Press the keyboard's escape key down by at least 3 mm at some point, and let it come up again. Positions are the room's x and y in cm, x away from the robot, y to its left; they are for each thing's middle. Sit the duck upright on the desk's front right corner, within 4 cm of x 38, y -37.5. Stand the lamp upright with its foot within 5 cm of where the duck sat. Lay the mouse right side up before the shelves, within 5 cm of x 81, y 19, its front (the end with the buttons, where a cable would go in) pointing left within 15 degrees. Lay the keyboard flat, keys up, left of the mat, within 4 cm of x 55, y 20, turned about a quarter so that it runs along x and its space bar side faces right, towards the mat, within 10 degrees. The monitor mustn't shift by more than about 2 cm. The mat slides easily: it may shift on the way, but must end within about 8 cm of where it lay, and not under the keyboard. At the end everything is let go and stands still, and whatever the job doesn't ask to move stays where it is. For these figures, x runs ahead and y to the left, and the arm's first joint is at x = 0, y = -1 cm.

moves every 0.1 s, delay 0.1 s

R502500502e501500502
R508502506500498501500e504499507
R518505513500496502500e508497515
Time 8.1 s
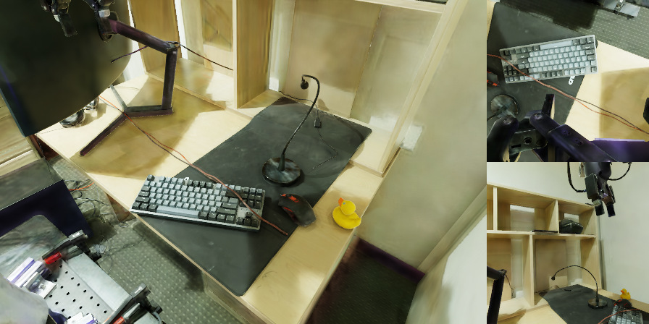C540 R427544394512598486408517535088e381480291

R532508521501493504500e514496525
R548512529502491506500e522496537
R562515536502488507500e530496547
R574520540502487508500e539498555
R585527542503485508500e547502560
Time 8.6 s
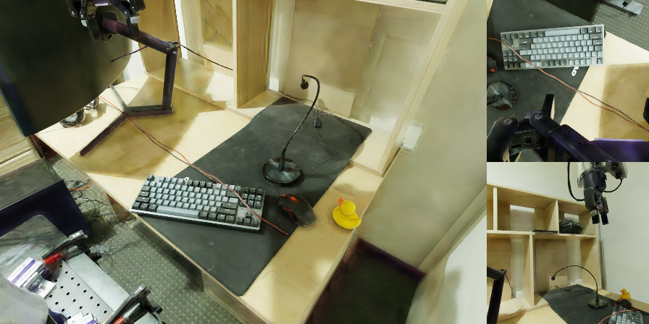C540 R440548400510599489404513526088e386479298

R596534541504484508500e556507562
R606541537504483508500e563513562
R615548529505483507500e568520560
R621555522505482506500e573527557
R625561512506482505500e578534550
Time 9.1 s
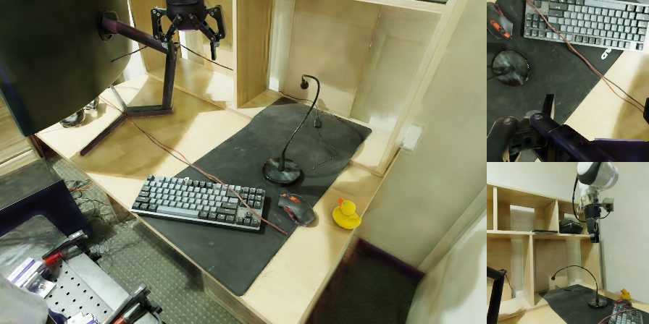C540 R477564409505600494400505507088e404482317

R627567501506482504500e581541542
R589548503505487503500e560533529
R587551496505487502500e559538523
R590555487505486501500e559542518
R600564474505484499500e563549513
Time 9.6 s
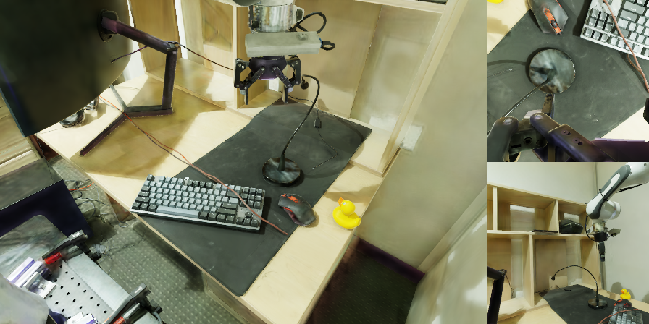C540 R517587404502600498401502488088e428493329

R606574460505484499500e566556509
R601579452504485498500e564560504
R590576451503486498500e558560500
R577569455503487497500e550557497
R564558461502488497500e541552495
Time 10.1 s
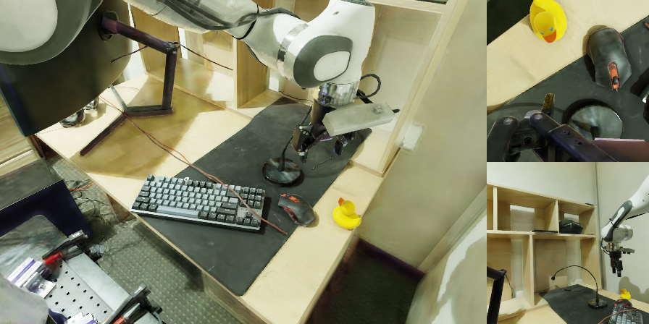C540 R551615383504600500404504471088e448510330

R553547468502490497500e533545495
R541534476502492497500e524537496
R531521487502494498500e517527498
R520510497502496498500e510518500
R514502504502497498500
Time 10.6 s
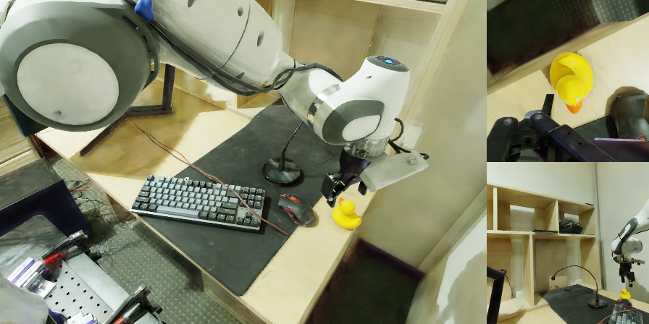C540 R565632369505600501408505461088e458523327

R510498507502498499500
R509497506
R508498506
R506499505
R505500504
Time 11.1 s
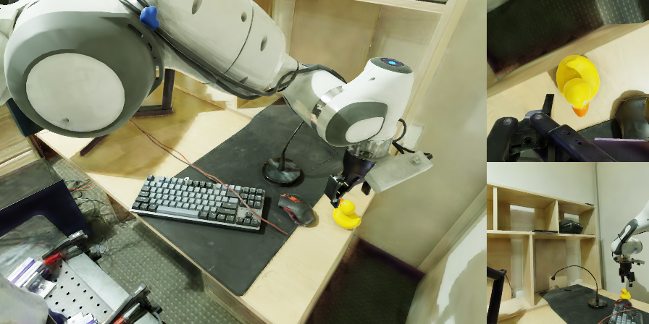C540 R567632370506600501409506460088e459524327

R503501503
hold
hold
R498499499
R498498499
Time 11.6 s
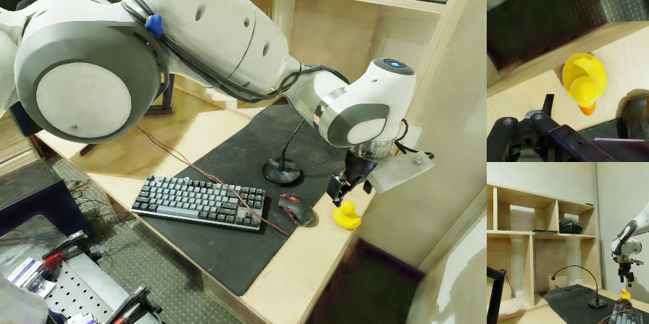C540 R569633371506600503409507459088e460526328

R498498499
R498499499
R499499499
R499499499
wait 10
R500501500500496499500
R502503501500491499500
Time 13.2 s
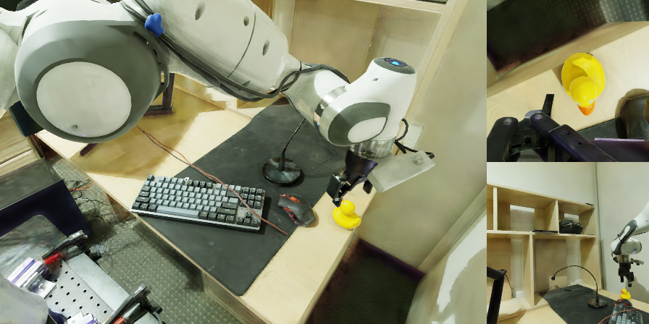C540 R568632371506600502409507459088e460526328

R504508501500485498500
R505512502500481497500
R507522503500484497500
R509531503500489497500
R511539504501493497500
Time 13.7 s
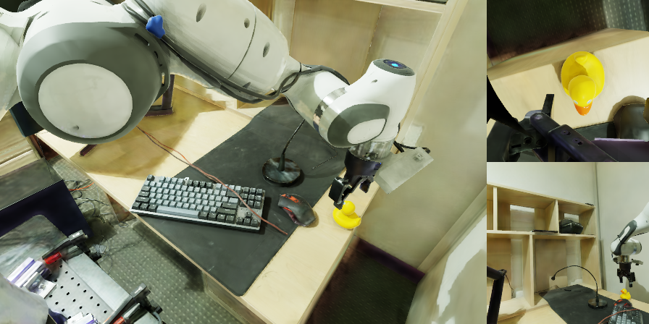C540 R568634371506600503417506445088e460527328

R512540504501496497500
R513535504501497497500
R514530504501498497500
R515524504501498496500
R515521504501499496500
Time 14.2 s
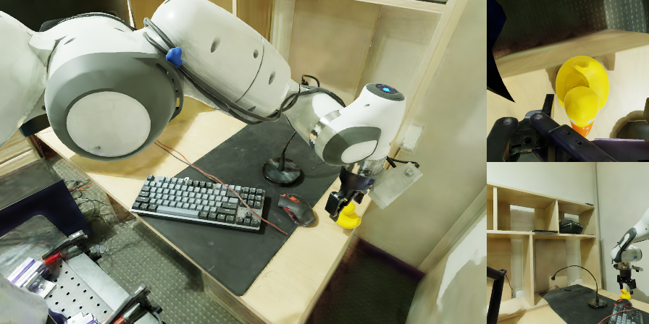C540 R568645371505600502419505442088e462533329

R514518504501499496500
R513517503501499496500
R513515503501499496500
R512515503501499497500
R512515503501499497500
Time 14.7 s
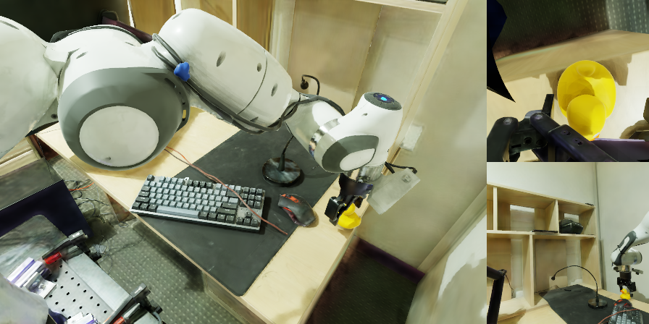C540 R569650371505600503419506442088e464536329

R512515503501499497500
R511513503501499497500
R511510503501499497500
R511508502501499496500
R511507502501499496500
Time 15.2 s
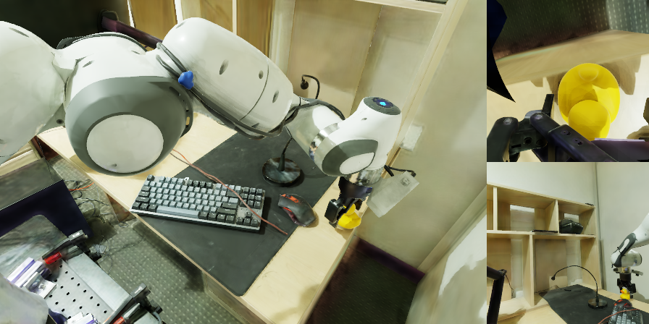C540 R569652372505600503419506442088e464538329

R510507502501499497500
R509507502501499497500
R508506502501499497500
R506505501
R504503500
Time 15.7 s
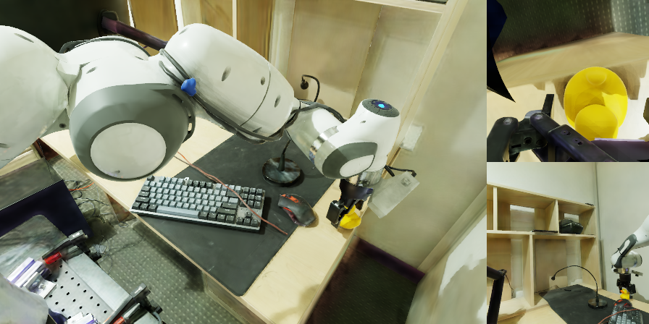C540 R571653372508600503420508441088e465540329

hold
hold
R499498501
R499499501
hold
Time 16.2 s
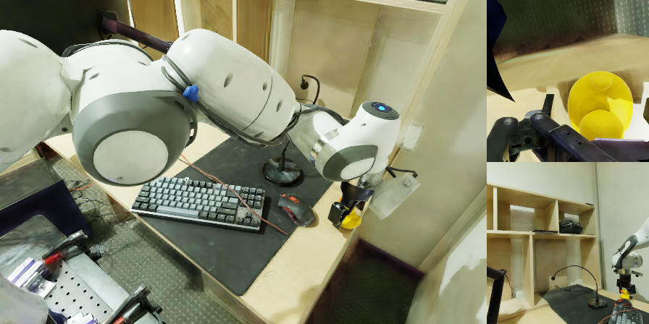C540 R572654372509600504420509441088e465541328

hold
hold
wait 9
R498499499500500501460
R499499499500500501460
R499499499500500501460
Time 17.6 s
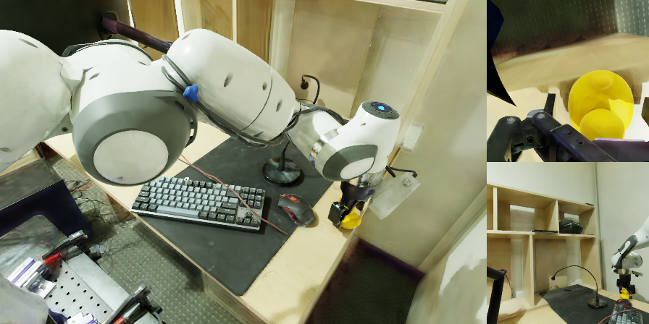C540 R572654372509600504420509441080e465541329

R499499499500500501460
R499499499500500501460
R499499499500500501460
R499499499500500501460
R499499499500500500460
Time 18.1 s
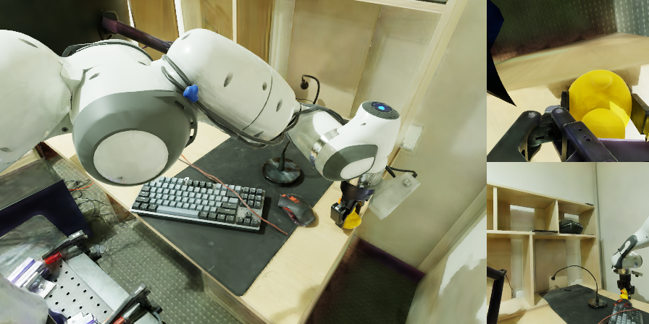C540 R572654372508600504420509441061e465541329

hold
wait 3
R500485500
R500472499
R490465490500505500490
R478463481500509501490
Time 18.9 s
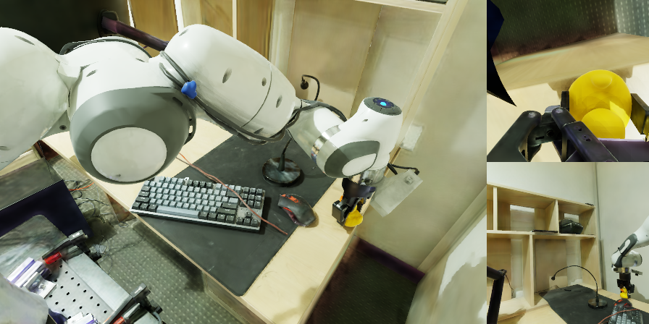C540 R573650372509600504419510441061e464538328

R465474471500514501490
R457485466500516501490
R456494466501517500490
R454498466502518500490
R454498466502518500490
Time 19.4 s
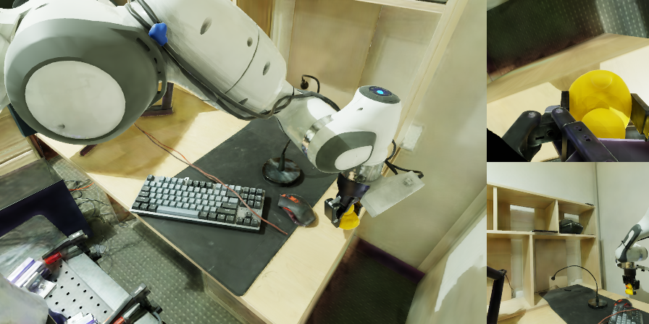C540 R564643362508600500411508455061e459524325

R456497468502518499490
R456495469502518499490
R456495469502518498490
R458495471502518498490
R458495471501518498490
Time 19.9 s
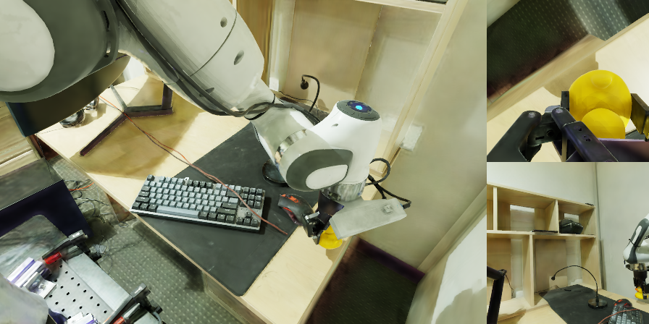C540 R551644349507600499403507476061e453512322

R458495471501518498490
R460495473501517498490
R460494472502518497490
R460494471502518497490
R461494472502518497490
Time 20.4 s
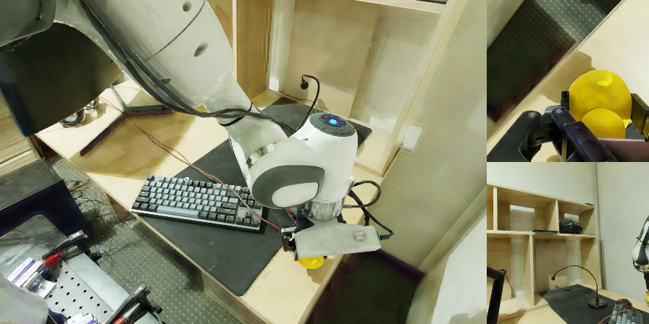C540 R537643337507600497400506498061e446503320

R460496472502518497490
R462497474502518497490
R469498480501515497490
R477505487501511497490
R485511493501507497490
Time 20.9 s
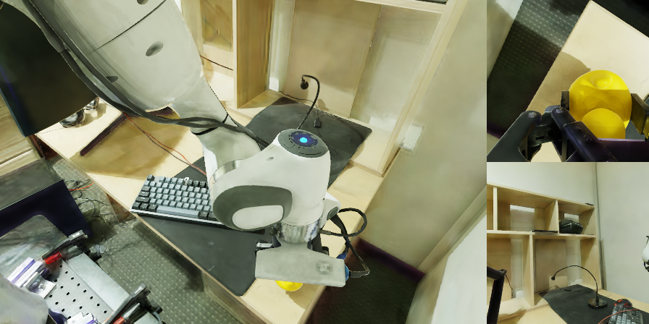C540 R525644326506600495402507518061e440497317

R490514497502505497490
R495515499501503497490
R500516500501502498490
R503516501
R505516502
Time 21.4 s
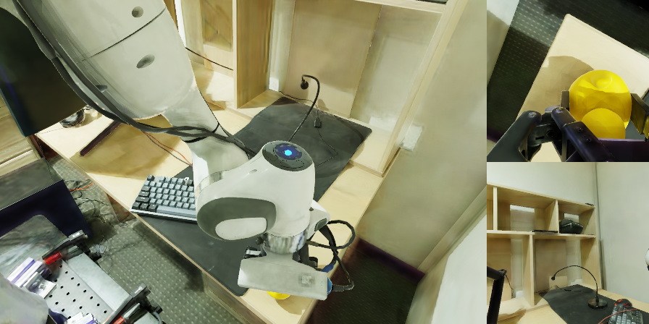C540 R520648324506600495403507523061e440497317

R506514503501501497490
R507514504501500497490
R507514504501500497490
R507513505501500497490
R507510505502500497490
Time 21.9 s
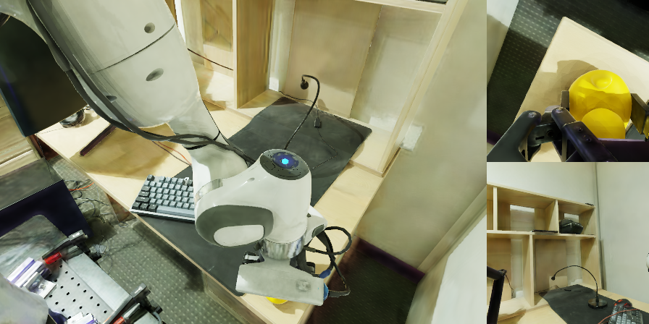C540 R519651323506600494403507523061e442499318

R507507505
R507505505
R508505504
R507505504
R506505503
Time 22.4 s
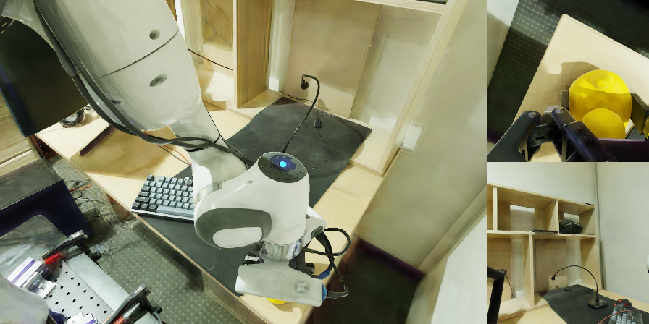C540 R520652324507600495403508524061e443500318

R505504502
R504502501
R503500500
R503500500
R503500500
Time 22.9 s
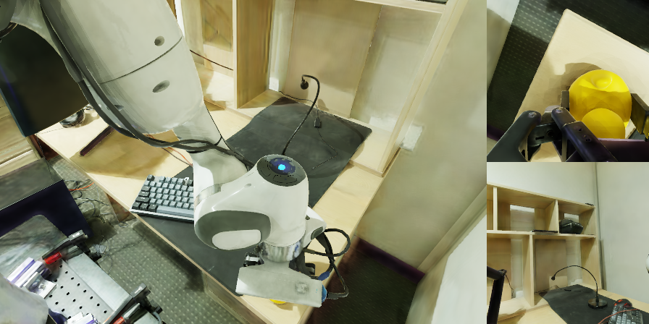C540 R521653324508600496403509524061e444501318

R502500500500500500527
R501500500500500500527
R500499500500500501527
R499499500500500501520
R497485501500500501512
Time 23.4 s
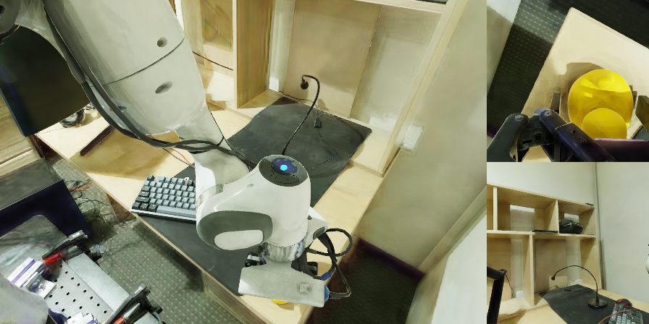C540 R522653324509600496403509524081e444501318

R495472501
R492450504
R489432506
R487434517500506500500
R485444527502512498500
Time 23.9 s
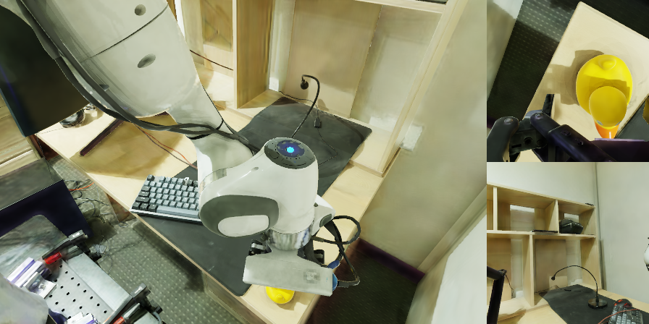C540 R524643327510600498403510524088e439497317

R482466522501512499500
R482482526501515499500
R485491529502518499500
R488494526502516499500
R491494532503518497500
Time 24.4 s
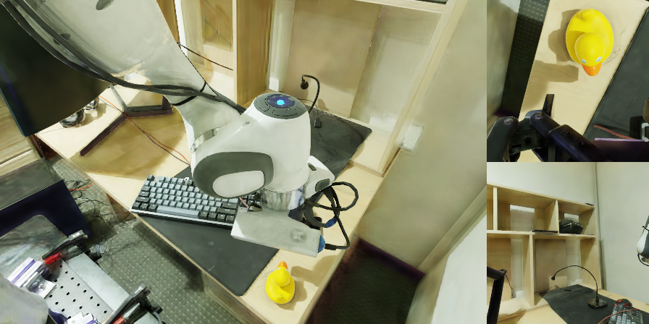C540 R522632339513599501408511538088e430491318

R495493536504520495500
R496493532503518496500
R497494535504519496500
R499495538504520495500
R501496532503518496500
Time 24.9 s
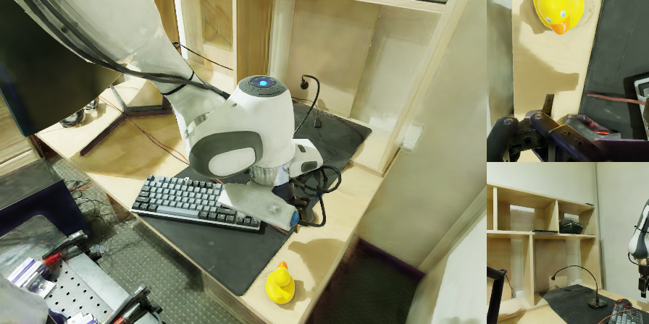C540 R521630353517598503418512556088e429491322

R502497536504519496500
R503498538504520495500
R504498532503518495500
R504499536503519495500
R504498538504520495500
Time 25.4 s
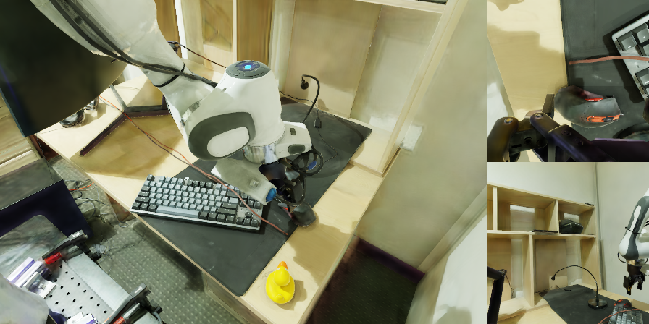C540 R521629368523597506432512573088e427492328

R505498533503518495500
R505498536503518495500
R506498538503520494500
R506498532503518495500
R506498536503518494500
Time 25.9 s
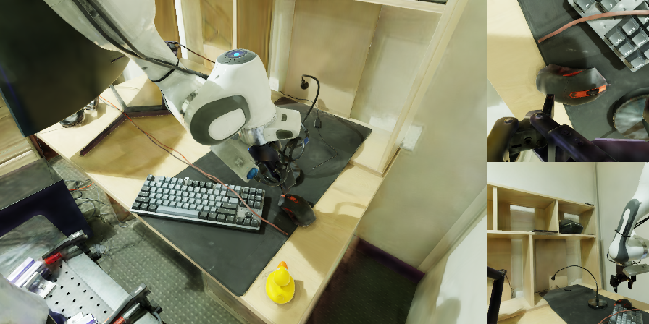C540 R522628382529596506450510586088e425495336

R507497538503520494500
R507497532503518494500
R507497536503518494500
R507497538503520494500
R507497533503518495500
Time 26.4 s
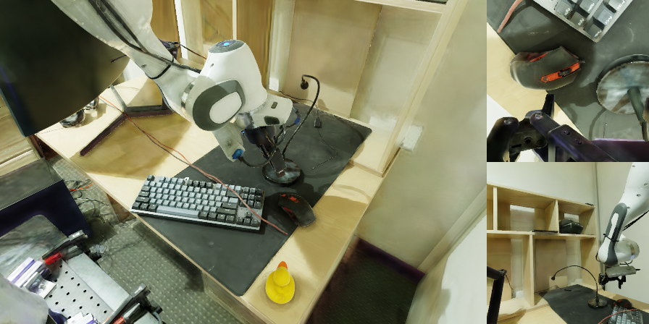C540 R523627397535593505469506595088e421499346

R506497532502517495500
R505498528502517496500
R505497524501516497500
R505497521501514497500
R504496514500511498500
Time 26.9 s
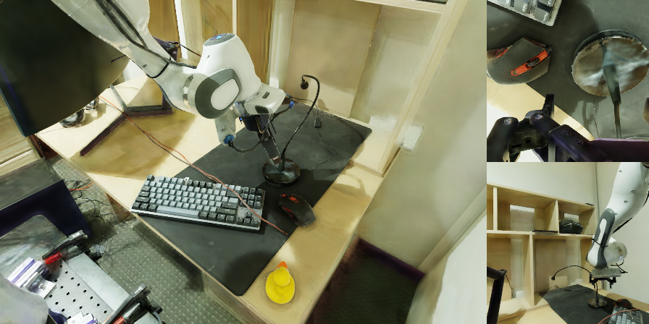C540 R524626410541591504486502599088e417505355

R504496511500510498500
R503496508500510499500
R502496507500509499500
R501496507500509499500
R501496507500509499500
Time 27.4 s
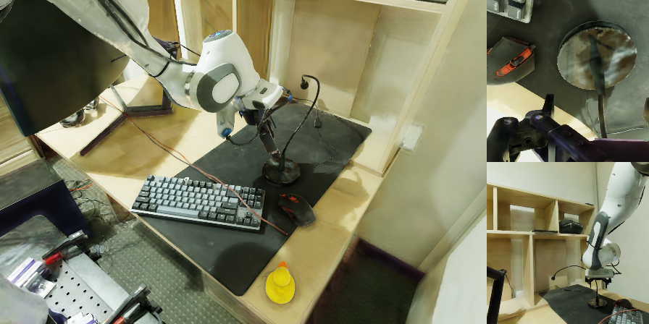C540 R525626415543590503493500600088e415508359

R501496507500509499500
R501496505499508499500
R501496502499506499500
R500496499499505500500
R500496497499505500500
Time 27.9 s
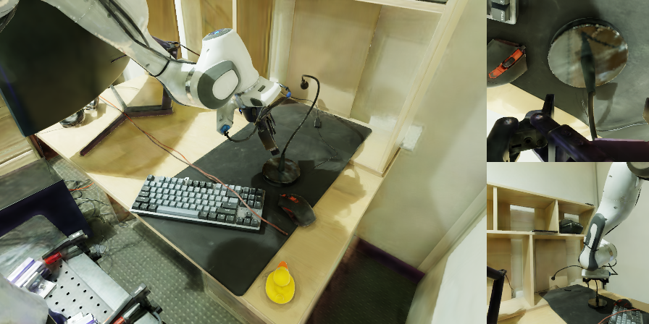C540 R525626418544590502498499600088e414510361

R500496497498505500500
R500496497498504500500
R499496498499503500500
R499498499
hold
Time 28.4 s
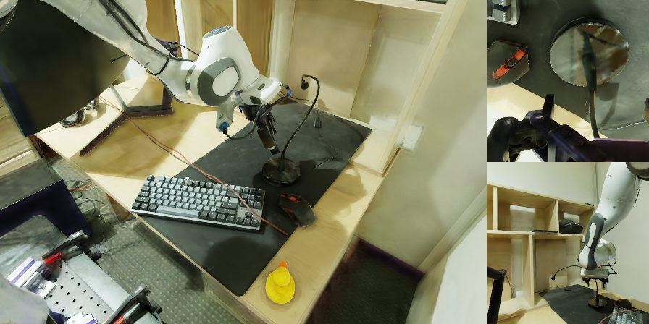C540 R525625418544590500501500600088e413510362

hold
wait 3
R503510501
R505521502
R509528502
R512531504
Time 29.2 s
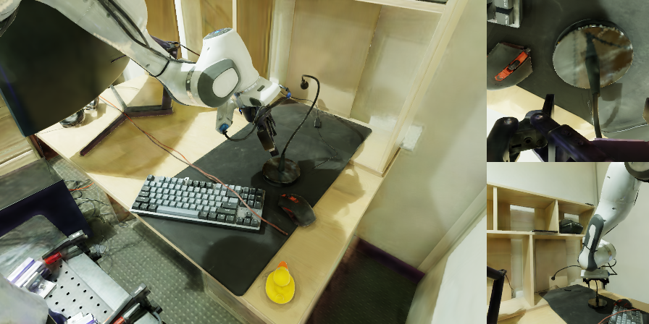C540 R525628417544590498502501600088e413512363

R513528505
R513523507
R512518507503499499500
R510513508504499499500
R509511508504499500500
